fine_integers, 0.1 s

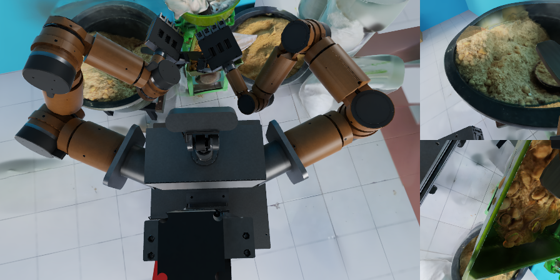R 395 -2 678, 30 17 -94, -95 19 -27, 28, tips -94 -80 143, -91 -108 147, -64 -121 144, -37 -90 42, -19 -109 34. L 404 168 662, 2 47 -88, 94 28 18, 25, tips -94 78 145, -101 119 144, -61 115 141, -37 91 42, -18 109 36. Camera -221 -20 1591, 25 0 -97, -3 -100 -1
39514,-249,67803,-18080,21322,-944,2812,-9406,-7950,14306,-9090,-10756,14662,-6430,-12081,14398,-3722,-9018,4226,-1904,-10916,3449,40384,16801,66184,-16394,-22867,-5974,2458,-9379,7826,14478,-10096,11929,14369,-6059,11535,14092,-3711,9068,4231,-1799,10882,3568

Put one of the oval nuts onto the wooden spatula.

39454,-591,68165,-18096,20942,-415,2705,-9401,-7950,14306,-9093,-10761,14664,-6433,-12085,14399,-3711,-9023,4274,-1886,-10913,3501,40383,16796,66186,-16367,-22875,-5964,2300,-9406,7841,14466,-10125,11991,14440,-6047,11514,14077,-3727,9091,4234,-1813,10893,3545
